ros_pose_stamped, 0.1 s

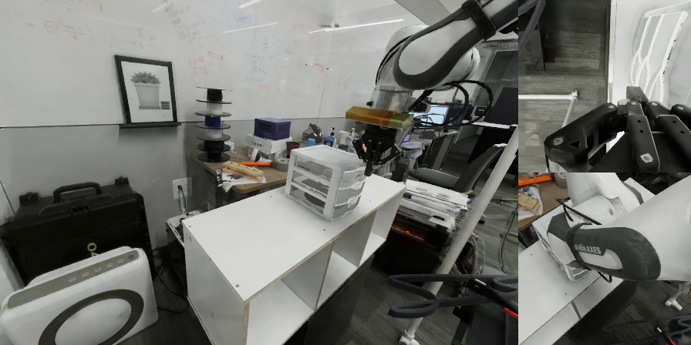R 508 -59 160, -1 0 -100, 100 4 -1, 0. Camera 274 548 363, 71 -59 -38, -61 -79 8
pose: {position: {x: 0.5083, y: -0.0586, z: 0.1600}, orientation: {x: -0.694, y: -0.720, z: 0.003, w: 0.002}}
gripper: {position: 0.0000}

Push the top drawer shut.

pose: {position: {x: 0.5065, y: -0.0586, z: 0.1611}, orientation: {x: -0.695, y: -0.719, z: 0.002, w: 0.001}}
